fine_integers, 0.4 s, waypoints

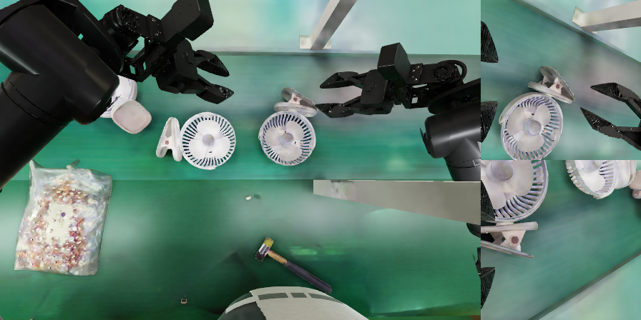R 483 -131 123, 16 65 -74, 96 -28 -4, 47. L 480 101 215, 4 -65 -76, -97 -22 14, 39. Camera 278 92 782, 7 -3 -100, 0 -100 3
48276,-13135,12267,-20698,-15216,-7535,4710,48024,10052,21502,20251,-15334,6087,3872

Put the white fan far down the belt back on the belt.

47243,-12979,11445,-21049,-14735,-7670,4810,48051,10121,21476,20257,-15333,6080,3768
